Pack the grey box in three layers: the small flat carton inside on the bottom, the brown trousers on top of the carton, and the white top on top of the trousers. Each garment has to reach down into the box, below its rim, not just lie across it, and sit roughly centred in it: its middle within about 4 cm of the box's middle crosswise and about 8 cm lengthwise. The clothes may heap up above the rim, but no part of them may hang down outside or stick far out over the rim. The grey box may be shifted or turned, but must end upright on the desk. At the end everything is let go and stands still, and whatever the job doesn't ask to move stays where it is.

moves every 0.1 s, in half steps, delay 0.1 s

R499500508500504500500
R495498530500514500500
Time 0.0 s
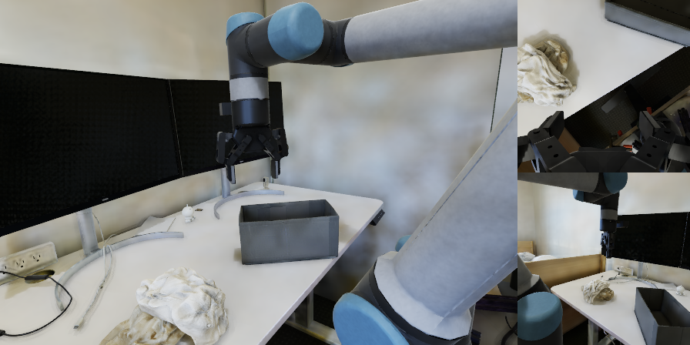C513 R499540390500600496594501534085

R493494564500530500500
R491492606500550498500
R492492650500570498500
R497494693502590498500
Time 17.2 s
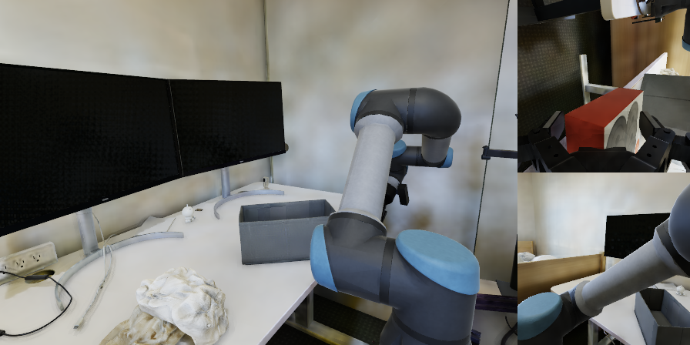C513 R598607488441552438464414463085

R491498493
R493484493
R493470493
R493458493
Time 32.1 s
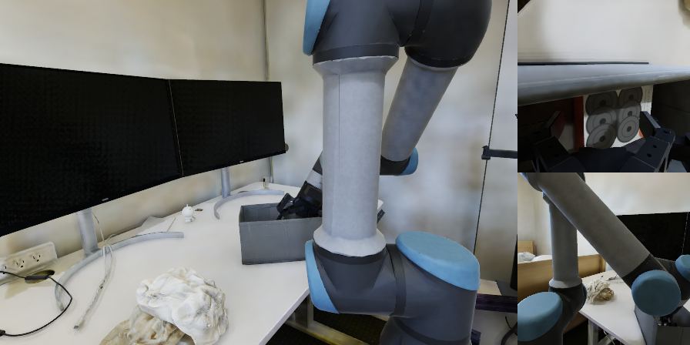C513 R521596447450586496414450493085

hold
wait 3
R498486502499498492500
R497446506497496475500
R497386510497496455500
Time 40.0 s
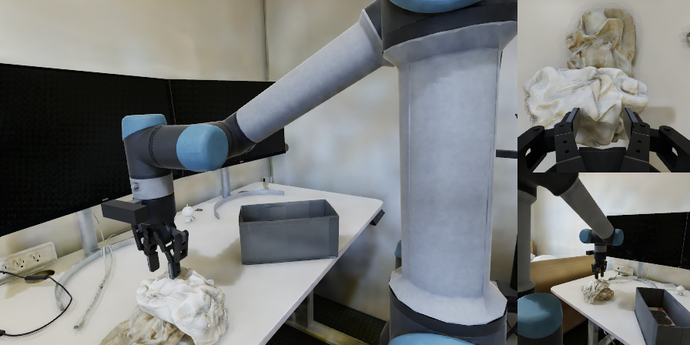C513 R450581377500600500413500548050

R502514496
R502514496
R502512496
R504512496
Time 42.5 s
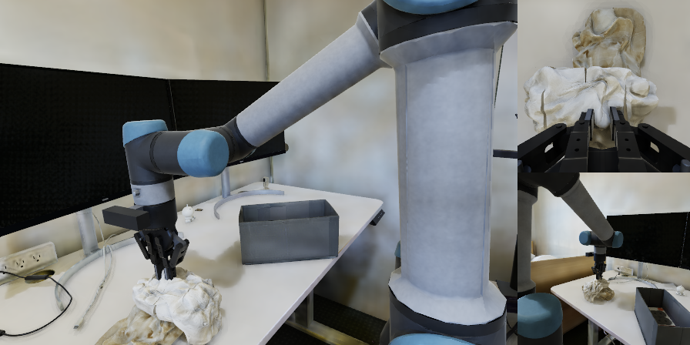C513 R451583377501600500412501548018

R477476526500470500490
R472472533500462500490
R467466541500454500490
R465460548500446500490
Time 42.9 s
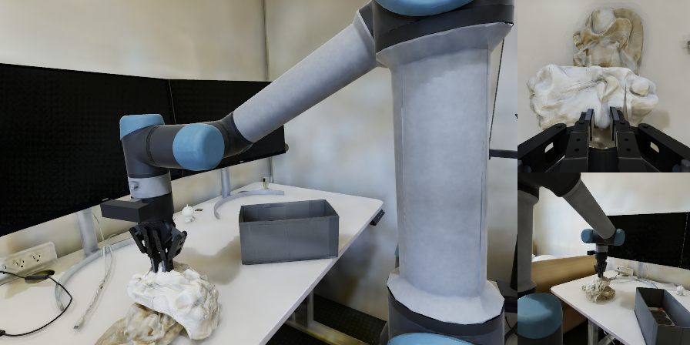C513 R449581379500600500408500539018

R460454554500440500490
R457450560500434500490
R457444564500428500490
R456442568500424500490
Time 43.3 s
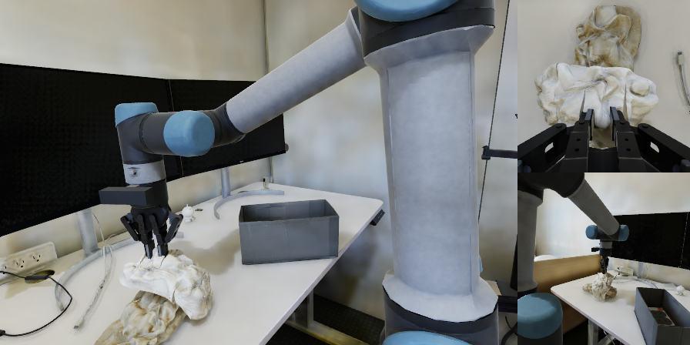C513 R445575385500600500402500517018

R456438570500420500490
R458436572500418500490
R460434574500418500490
R462434574500416500490
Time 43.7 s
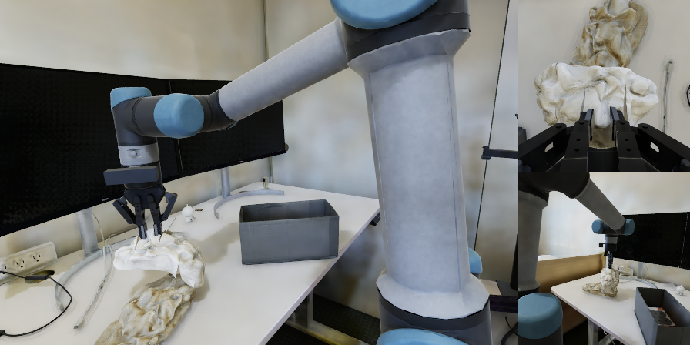C513 R439567394500600500402500481018

R464434575500416500490
R468436573500418500490
R470436569500420498490
R473438567500422498490
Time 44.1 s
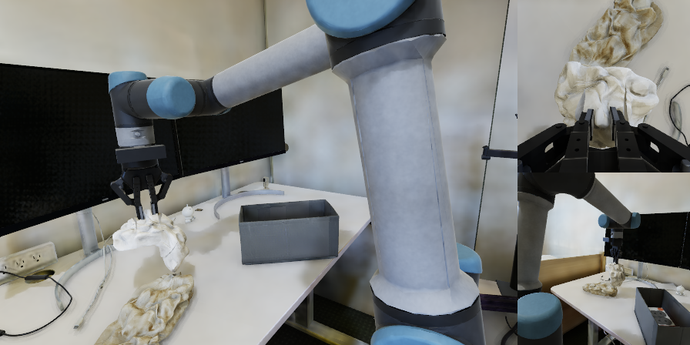C513 R435558403500600500414500449018

R477442564500426498490
R479446560500430500490
R484450557500436500490
R486456551500442500490
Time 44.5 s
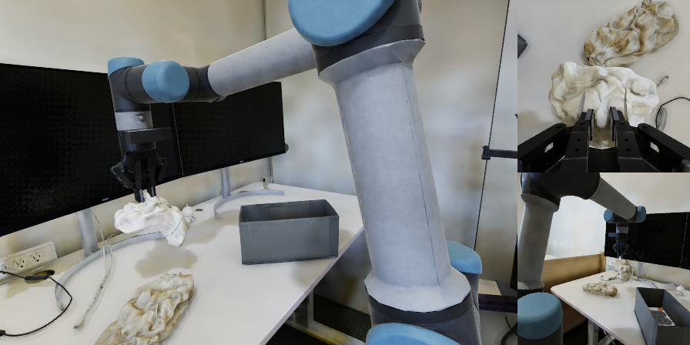C513 R432552410500600500432500427018

R489462543498448500490
R490468537498456500490
R491476529498466500490
R494484521500476500490
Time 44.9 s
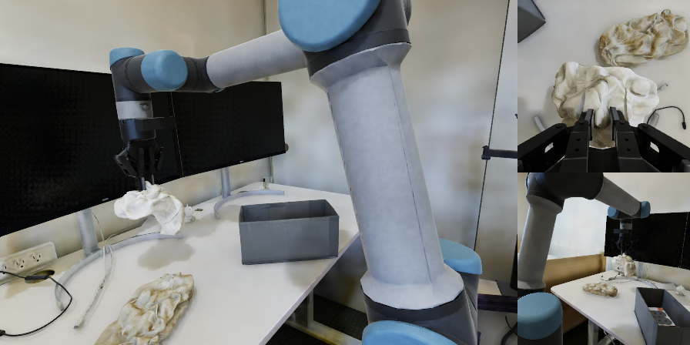C513 R431546415500600500451500413018

R495492513500484500490
R497498508500492498490
R498502504
R498504502
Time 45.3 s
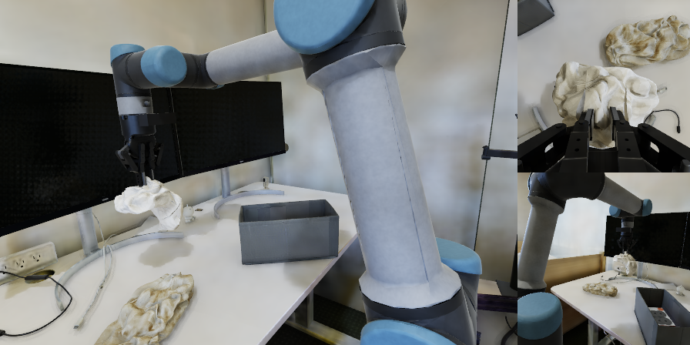C513 R430544418500600500460500408018

R498504502
R498504502
hold
hold
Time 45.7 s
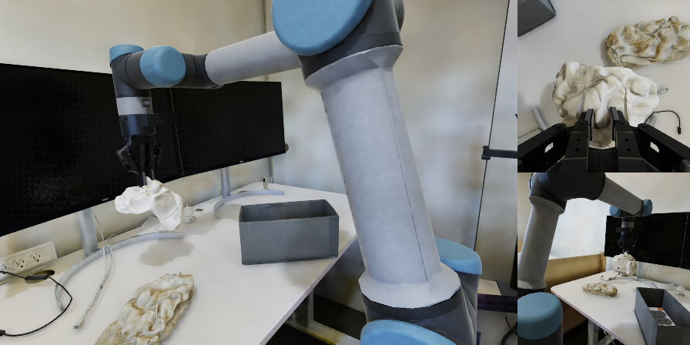C513 R430544418500600500460500408018

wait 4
R494522499
R480578498
R465658490
R458734479
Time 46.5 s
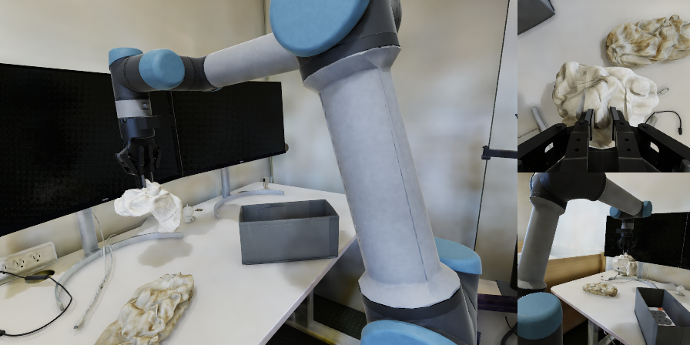C513 R429545418501600500460500408018

R466704480
R473730467
R486724458
R494696459
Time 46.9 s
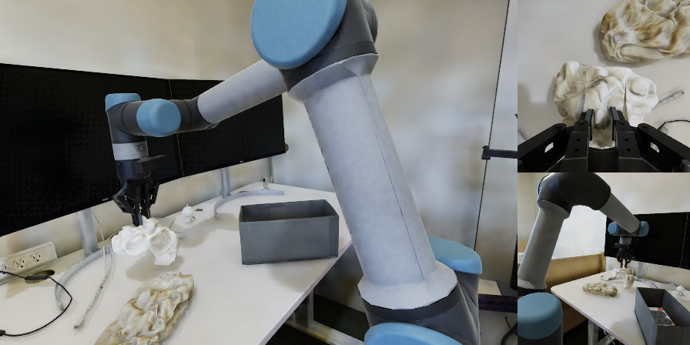C513 R424569417500600500460500408018

R501644468
R504592478
R505552487
R505532490
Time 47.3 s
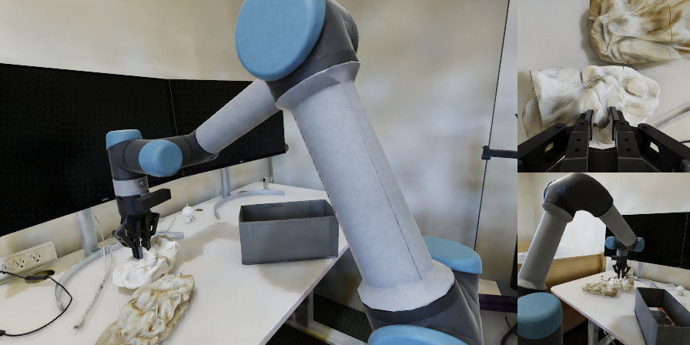C513 R423589413500600501460501408018

R505522492
R505514494
R504510496
R502506496
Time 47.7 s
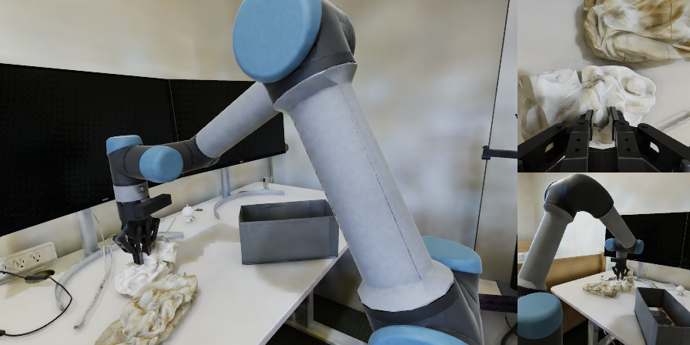C513 R423593412500600501460501408018

R502502498
hold
hold
hold
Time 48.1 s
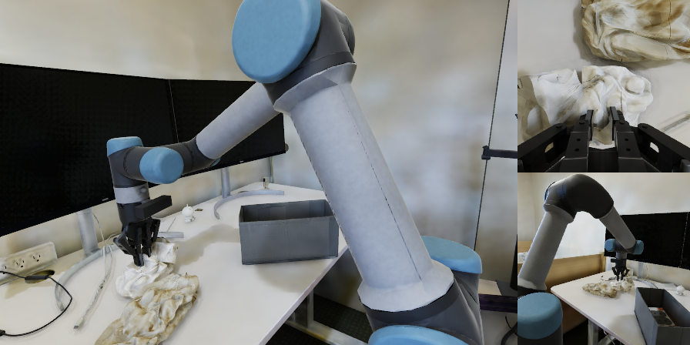C513 R424594411500600500460500408018

R500498500500500500540
R500496500500500500540
R500496500500500500540
R500494500500500500540
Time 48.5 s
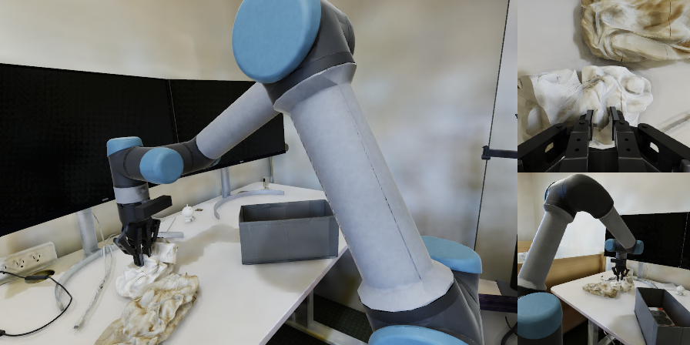C513 R424594411500600500460500408018

R500494500500500500540
R500492502500500500540
R500480502500500502531
R500468502500500502522
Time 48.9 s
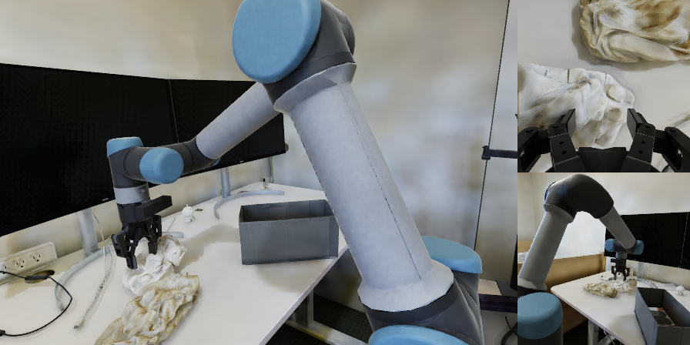C513 R424594411501600500460500408058

R498456502500500502522
R498450504502500502515
R495454506
R495464506
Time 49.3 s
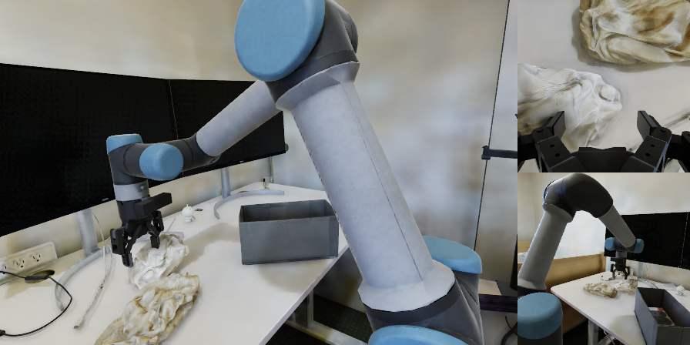C513 R424591411501600499460500408080

R495472506
R495476506
R495480506
R495480506
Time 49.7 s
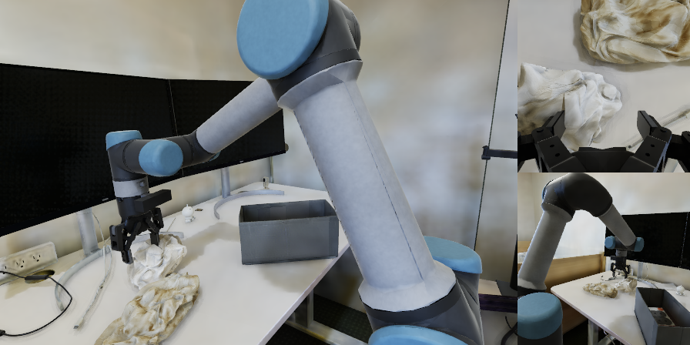C513 R424590411501600499460500408080

R495482506
R497486506
R498492504
hold
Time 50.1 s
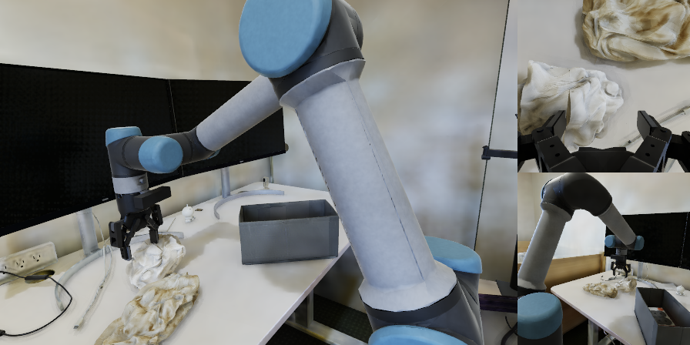C513 R424587411500600500460500408080

hold
hold
R502504500
R502504500
R502504500
R502504500
R502504498
R500504498
R500504498
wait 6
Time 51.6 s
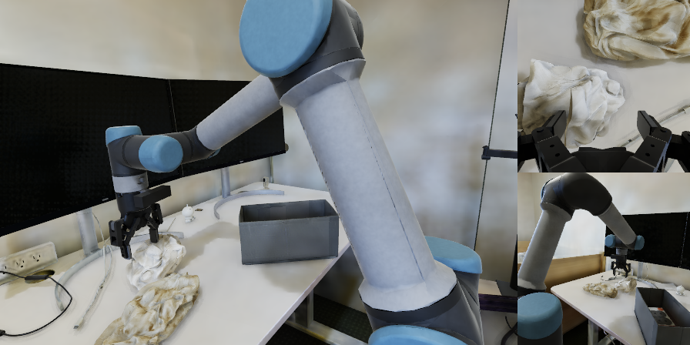C513 R424587412500600500460500408080

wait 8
R511496455500488500500
R538490357500464500500
R574484267500440500500
R569484288500446500500
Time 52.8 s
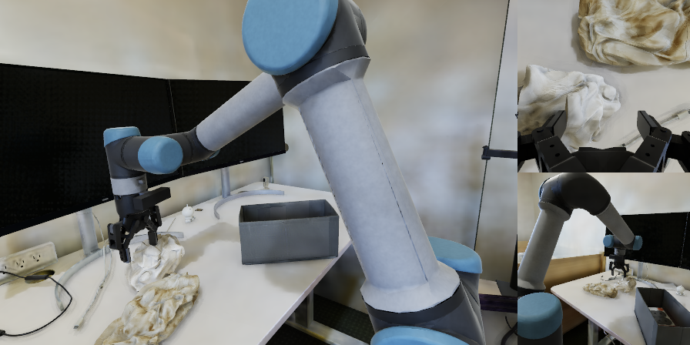C513 R424588408500600500463500407080

R576486297500448500500
R555490363500464500500
R537492416500476500500
R521494454500486502500
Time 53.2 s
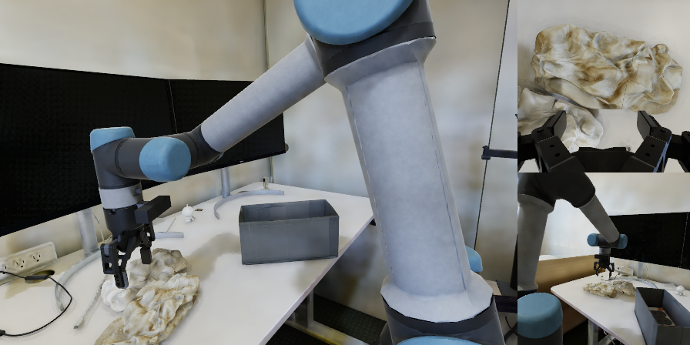C513 R433586381501600500486500401080

R510494479500494502500
R505494490
R502494496
R500496498
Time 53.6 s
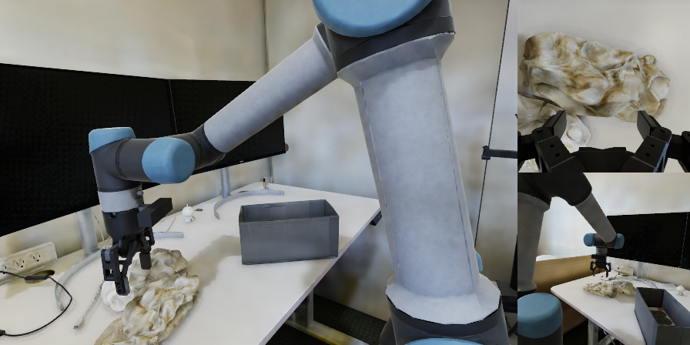C513 R435586377500600500490500401080

hold
hold
hold
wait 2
R508510503500502500470
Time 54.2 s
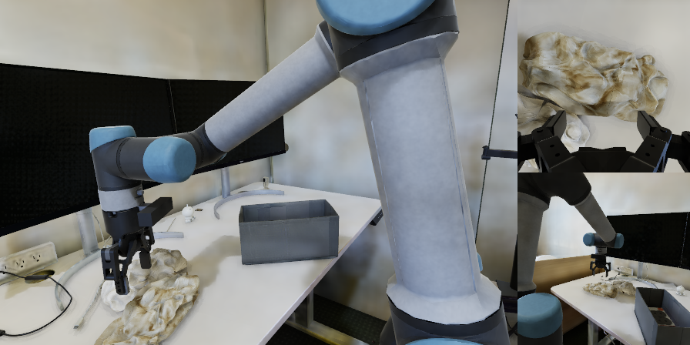C513 R435585377500600500490500400080

R516518504500504500470
R522526502500508498470
R524526503500508498490
R524526503500508500477
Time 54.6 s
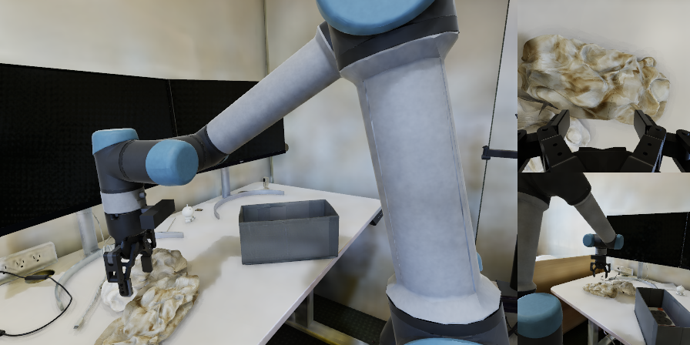C513 R436587377500600500489500401073

R524526505500508500492
R524526505500508500500
R524524505500508500500
R522522504500508500500
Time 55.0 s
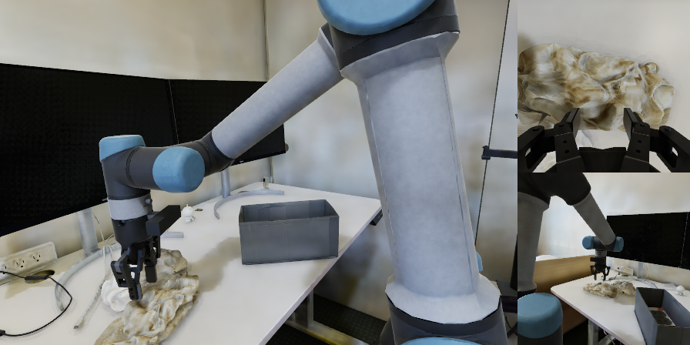C513 R439590377500600500486500401050

R518518504500506500500
R514518504
R508518503
R506518503
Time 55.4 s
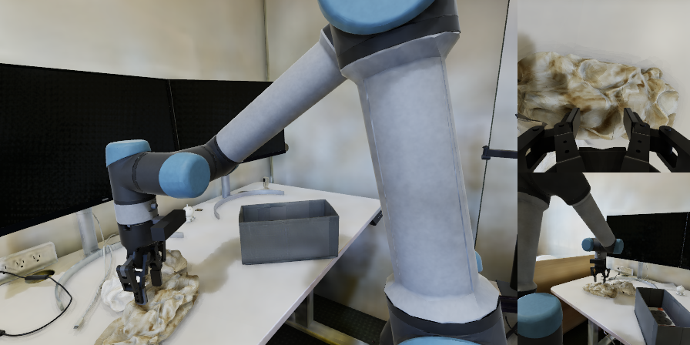C513 R441592377500600500484500401050

R504518502
R502518502
R502518502
R502518502
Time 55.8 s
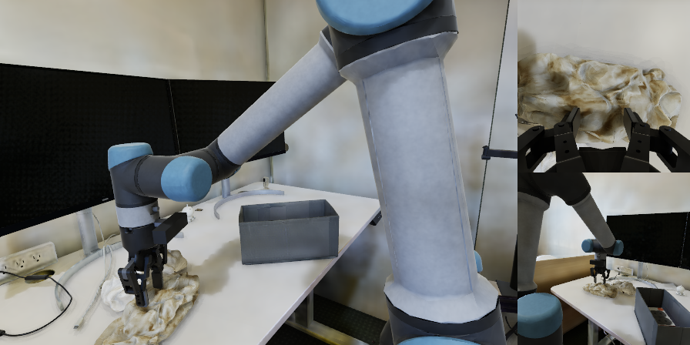C513 R442594377499600500483500401050

R502518502
R502518502
R502516500
R502516500
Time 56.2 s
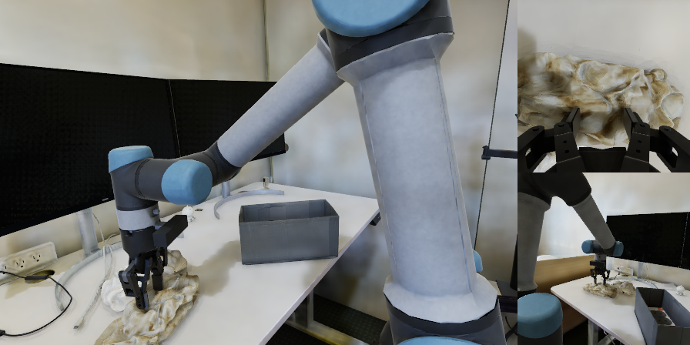C513 R442595377499600500483500401050

R502514500
R502514500
R502514500
R502514500
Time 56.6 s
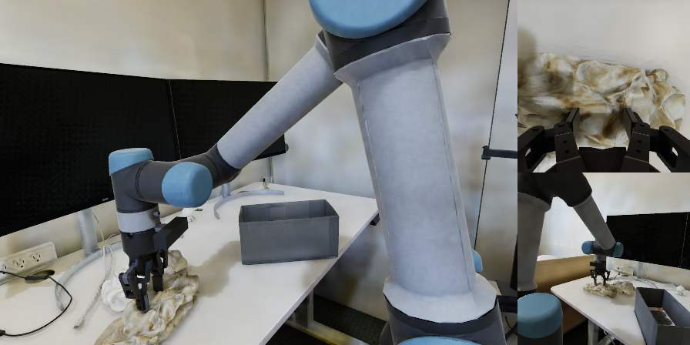C513 R442596377499600500483500401050

R502514500
R502514500
R502512500500502498460
R502510500500502498460
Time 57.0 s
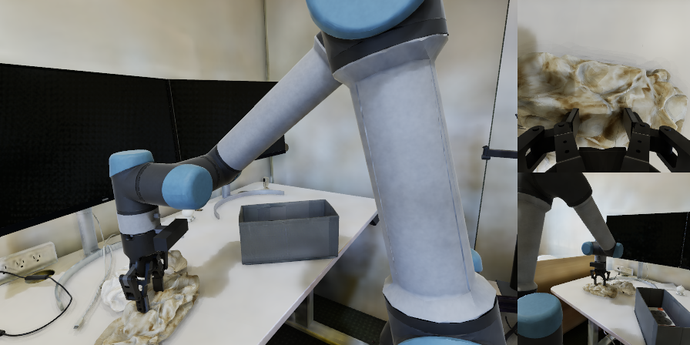C513 R442597377499600500483500401050

R504508500500502498460
R504506500
R502506500500500498460
R502504500500500498472
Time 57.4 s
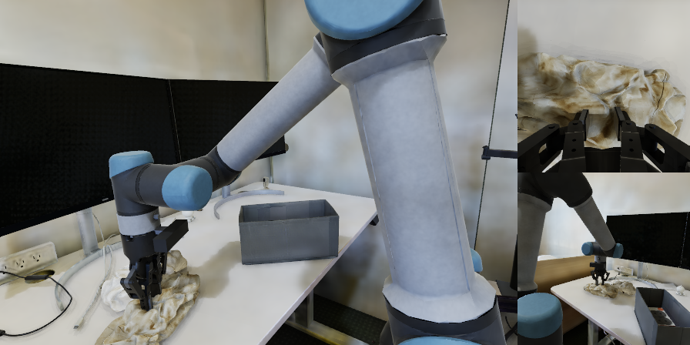C513 R442598377500600500482500402021

R502504500500500498486
R502502500500500500488
R502500500500500500488
R500500500500500500488
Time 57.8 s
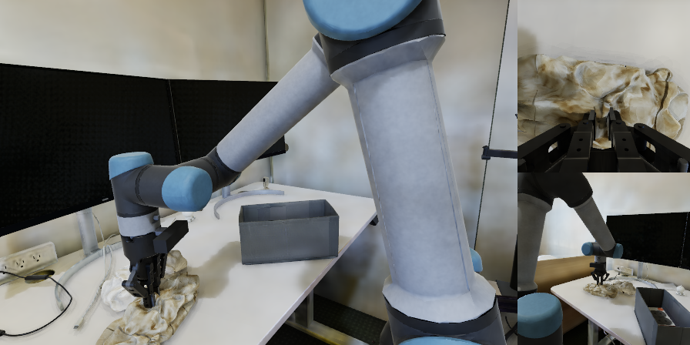C513 R442598377500600500482500402012

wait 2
R505484511500502500490
R516446540500512500490
R536388580500524500490
R564326618500538502490
R595272641500550502490
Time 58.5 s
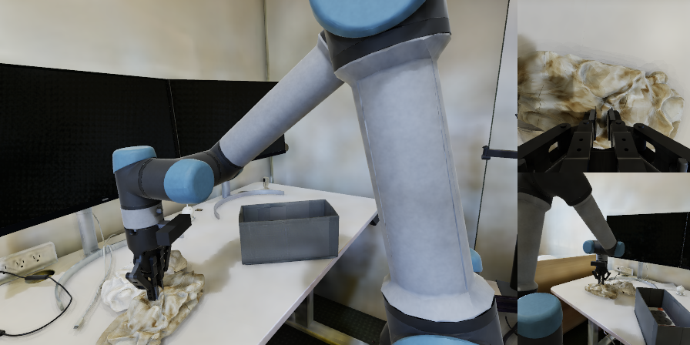C513 R444594381501600500478500402011

R584306616500542502490
R609290610502546502490
R623292594502546502490
R601334569502536502490
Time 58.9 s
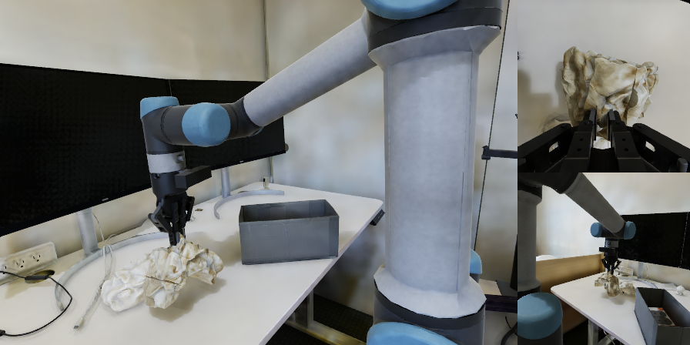C513 R453573395501600499463500407011

R603342555502534502490
R584376537502528502490
R560410525502520502490
R538440516502512502490
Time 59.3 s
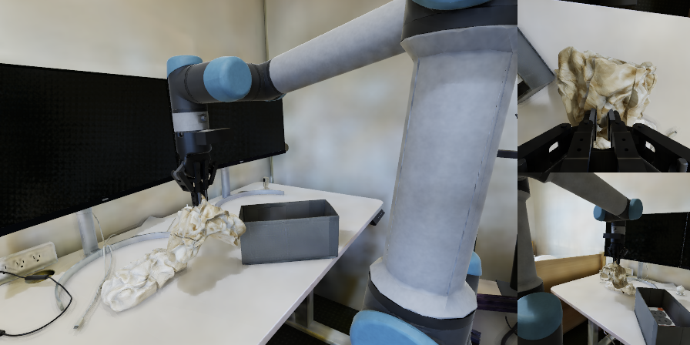C513 R466553403501600499449500414011

R519462508502506502490
R510476505
R504482504
R500486504
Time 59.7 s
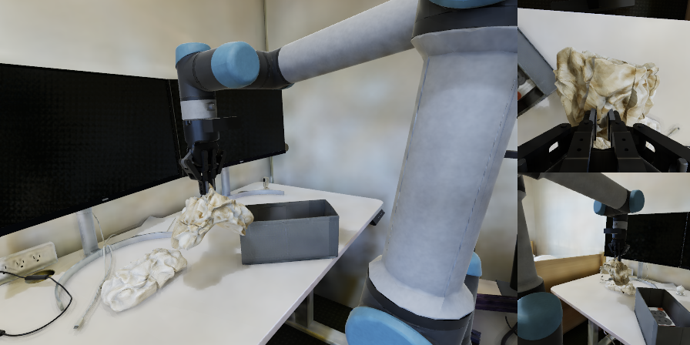C513 R471548404501600499444500417011

R500488504
R498492502
R498496502
hold
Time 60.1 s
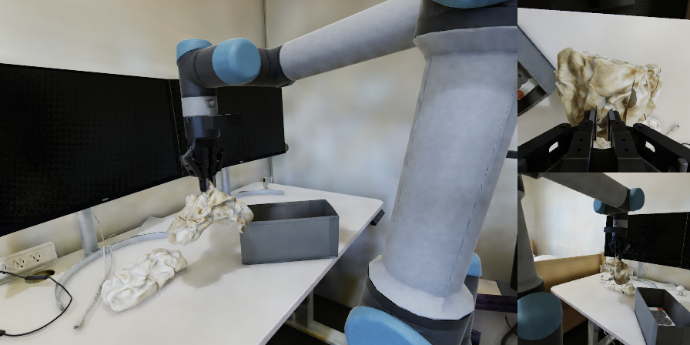C513 R471546405500600500444500417011

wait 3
R508504515500506500490
R530504558500518500490
R566506614500536500490
R612506673500556500490
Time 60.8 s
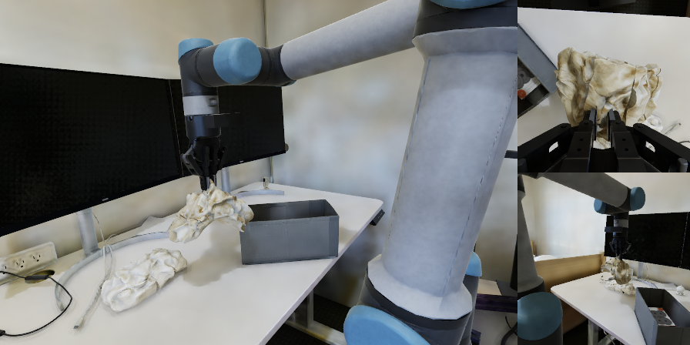C513 R472545407500600500442500418011

R660508715500572500490
R638508676498560500490
R665508681498566500490
R679510670498566500490
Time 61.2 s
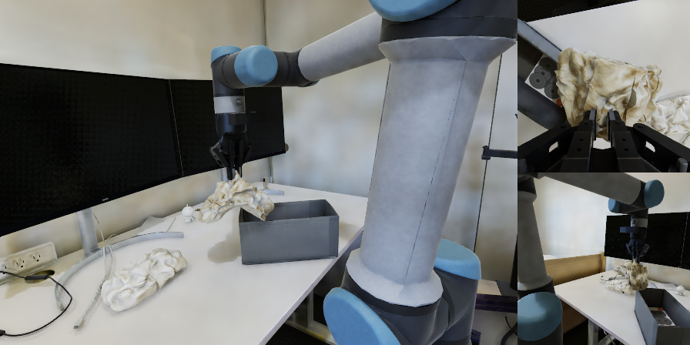C513 R487546429500600501424500435011

R684508657498564500490
R661508626500554500490
R615506585500538500490
R571504550500524500490
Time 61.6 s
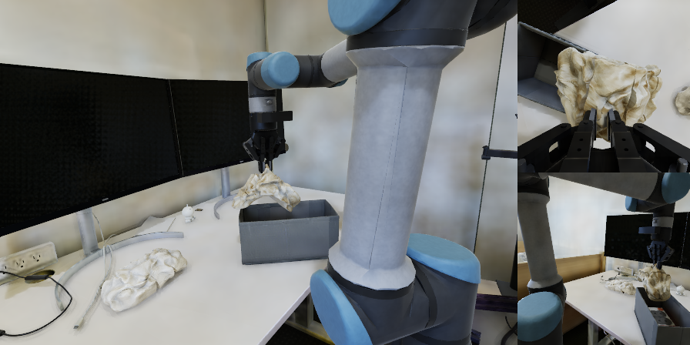C513 R507546448500600500410500456011

R538504524498512500490
R519504512498506500490
R510504505
R504504502
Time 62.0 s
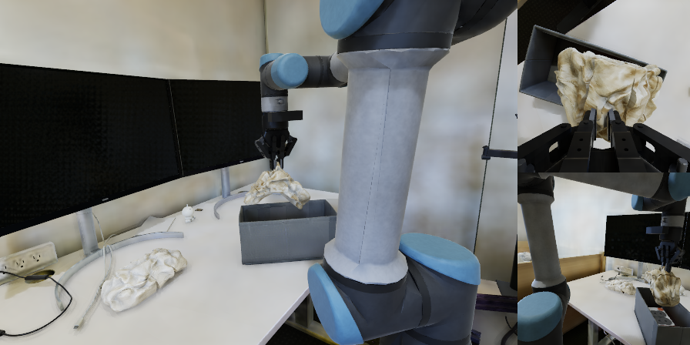C513 R513546453500600500407500463011

hold
hold
hold
hold
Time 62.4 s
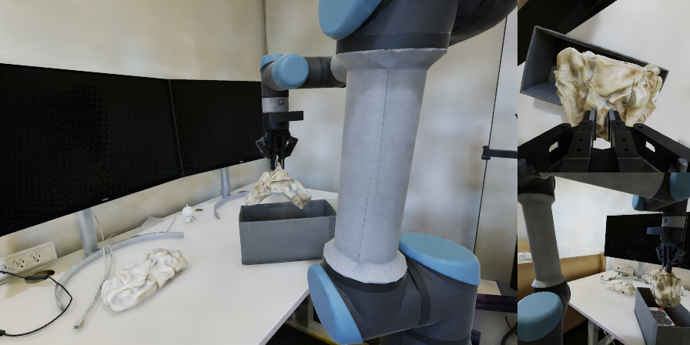C513 R514547453500600500407500463011

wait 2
R500510498
R500522496
R500528496
R500538496
R500544498
R500548498
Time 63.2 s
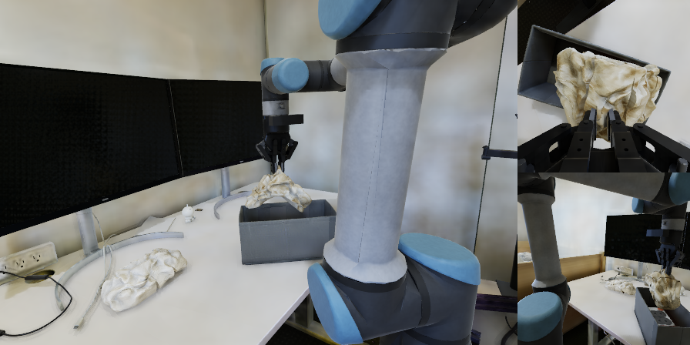C513 R514550453500600500407500463011

R500552498
R500554498
R500552498
R500552498
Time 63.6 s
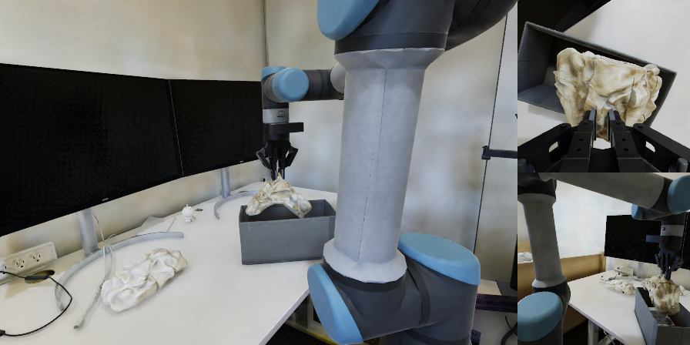C513 R514555453500600500407500463011

R500552498
R500552498
R500554498
R500554498
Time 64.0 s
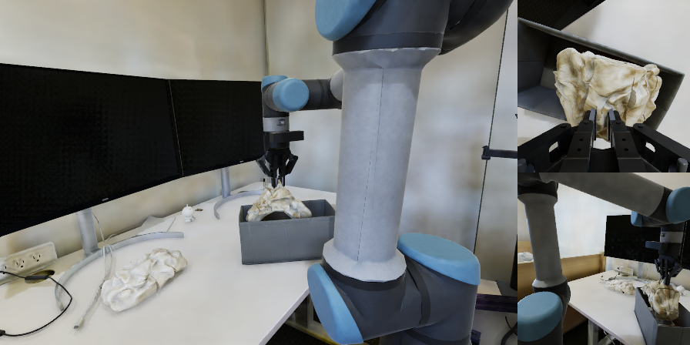C513 R514561453500600500407500463011

R500552496
R500552496
R500552496
R500554496
